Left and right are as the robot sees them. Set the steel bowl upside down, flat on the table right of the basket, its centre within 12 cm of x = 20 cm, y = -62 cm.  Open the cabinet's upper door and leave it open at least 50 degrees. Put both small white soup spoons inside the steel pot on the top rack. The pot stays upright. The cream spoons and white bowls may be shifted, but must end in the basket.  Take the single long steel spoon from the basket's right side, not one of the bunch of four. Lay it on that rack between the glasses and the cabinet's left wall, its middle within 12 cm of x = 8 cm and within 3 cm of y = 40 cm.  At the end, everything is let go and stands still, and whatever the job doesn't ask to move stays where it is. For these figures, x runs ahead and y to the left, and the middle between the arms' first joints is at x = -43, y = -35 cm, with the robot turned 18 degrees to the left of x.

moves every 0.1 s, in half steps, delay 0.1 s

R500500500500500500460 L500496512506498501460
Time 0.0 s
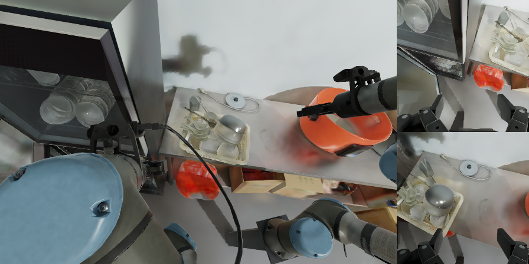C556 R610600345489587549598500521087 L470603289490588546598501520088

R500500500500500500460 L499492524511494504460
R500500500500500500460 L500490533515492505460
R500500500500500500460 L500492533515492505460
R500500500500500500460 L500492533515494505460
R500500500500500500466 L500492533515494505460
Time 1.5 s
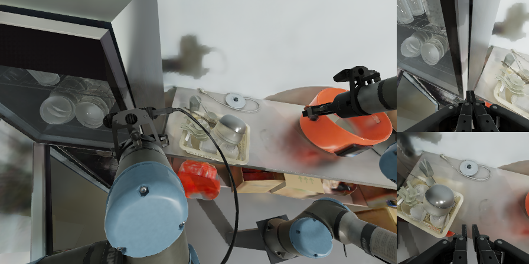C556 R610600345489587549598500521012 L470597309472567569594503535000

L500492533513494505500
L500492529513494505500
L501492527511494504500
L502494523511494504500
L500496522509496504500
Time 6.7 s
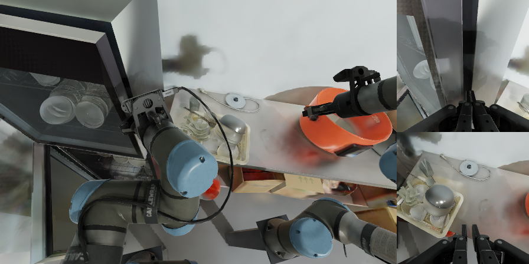C556 R610600345489587549598500521012 L464592328447542573581500559000

L492498466500466500500
L492498470502472500500
L489498471502472500500
L488498469502474500500
L486498467500472500500
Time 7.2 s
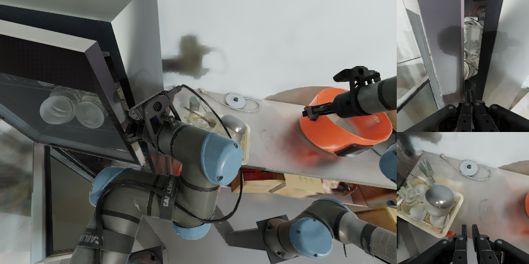C556 R610600345489587549598500521012 L462592321431542558564500576000

L484498468500476500500
L485498471500482500500
L483500470500484500500
L484496468500484500500
L490498480502488500500
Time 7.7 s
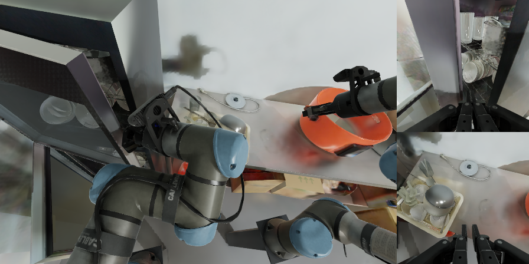C556 R610600345489587549598500521012 L458592314422542546551501586000

L490496478502490500500
L490498476502490500500
L486500467500486500500
L486498469500484500500
L490498476500488498500
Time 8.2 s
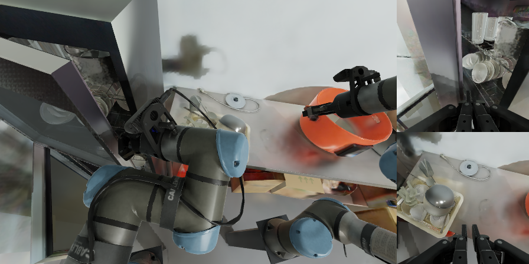C556 R610600345489587549598500521012 L456592308418542538542501591000

L490498478502490498500
L489498473502490500500
L486498469500486500500
L486498467500486500500
L486498469500486498500
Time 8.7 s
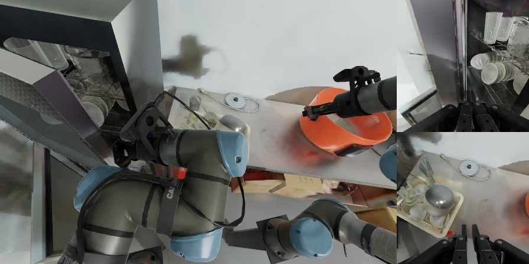C556 R610600345489587549598500521012 L454592303415542531535501594000

L487498473502488500500
L485498475502488500500
L485498473502488500500
L484498468500488500500
L484498468500488500500
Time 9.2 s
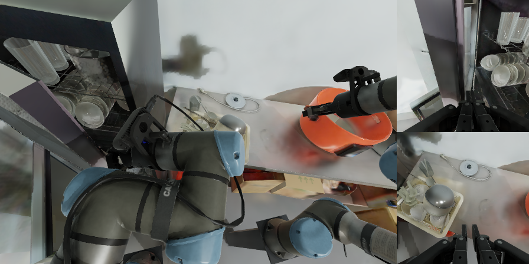C556 R610600345489587549598500521012 L450592296412542522525500597000

L483498470500488500500
L481498470502488500500
L486498477502490500500
L485498475502490500500
L485500475500490500500
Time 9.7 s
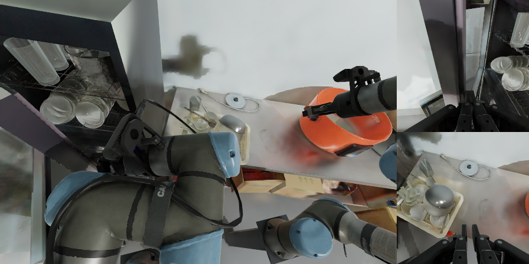C556 R610600345489587549598500521012 L447592290410542515516500599000

L481498470500490500500
L481498472500490498500
L481498472500488498500
L481500470500488500500
L485500475502490500500
